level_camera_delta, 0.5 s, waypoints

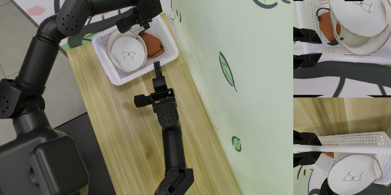R 48 1152 336, -7 57 82, -26 -80 54, 16. L -16 1093 528, 3 96 27, -43 -23 87, 29. Camera 1243, 0 99 16, 100 0 0

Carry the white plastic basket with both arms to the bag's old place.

R509499482500500500484 L500500500500500500501
